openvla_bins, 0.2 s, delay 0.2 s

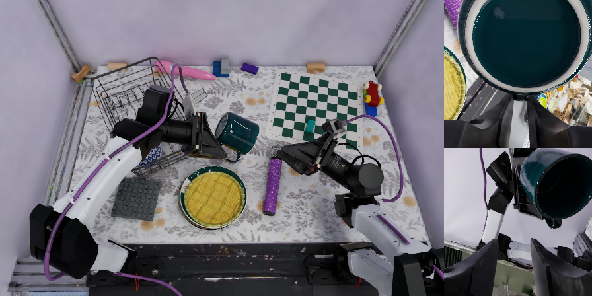R 153 5 785, -83 -56 1, -17 27 95, 36. L -4 11 813, 90 13 41, 42 -16 -89, 13. Camera 979, 1 -50 -87

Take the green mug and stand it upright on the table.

127 128 127 128 126 129 107 131 130 125 125 132 126 0
